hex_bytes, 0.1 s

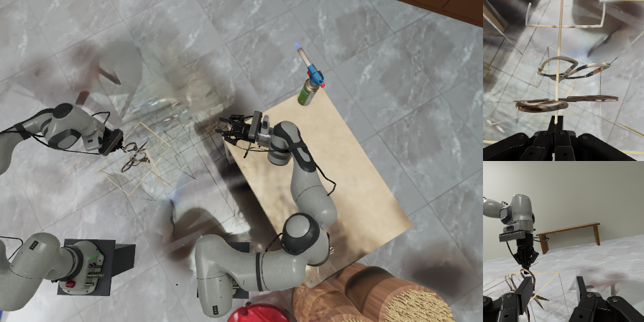R -95 1177 392, -96 0 27, 26 18 95, 53. L -558 1302 324, 24 96 -17, -58 0 -82, 2. Camera 1347, 0 98 20, 100 0 0

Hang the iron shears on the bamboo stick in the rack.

80080080080080080065D7F97FE815800800800FEA
